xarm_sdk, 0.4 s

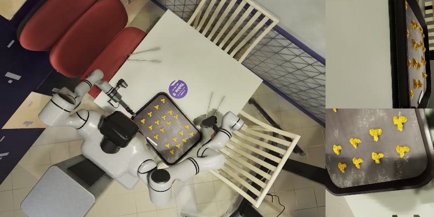R 213 -399 82, -52 -9 -85, 78 -46 -42, 28. L 116 71 26, -15 -86 -50, -12 -48 87, 6. Camera 177 -100 1261, 6 4 -100, 60 -80 1
right.set_servo_cartesian([212.7, -399.0, 82.0, -153.5, 18.0, 68.2])
right.set_gripper_position(358)
left.set_servo_cartesian([115.6, 70.7, 25.5, 119.8, -1.9, -10.9])
left.set_gripper_position(84)

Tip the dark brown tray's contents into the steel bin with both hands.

right.set_servo_cartesian([212.7, -399.0, 82.0, -153.5, 18.0, 68.1])
right.set_gripper_position(346)
left.set_servo_cartesian([118.7, 16.7, 26.1, 119.7, -2.1, -21.6])
left.set_gripper_position(0)
